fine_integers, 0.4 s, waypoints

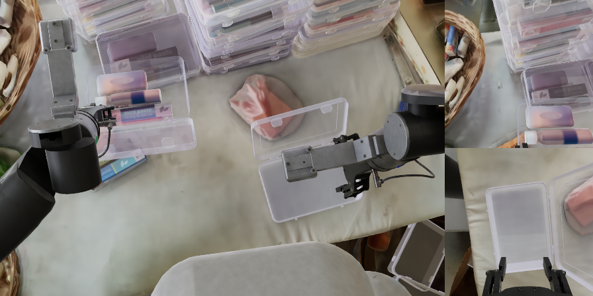R 240 -179 87, 1 20 -98, 100 -3 0, 54. L 392 196 134, 43 0 -90, -3 -100 -1, 3. Camera 108 35 1142, 18 -3 -98, -17 -99 0
23976,-17924,8711,-21511,-20819,-2237,5373,39188,19623,13423,-30576,489,-6925,257

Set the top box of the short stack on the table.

23985,-17907,8723,-21512,-20817,-2229,5354,24929,18470,11045,-31209,2991,-65,0
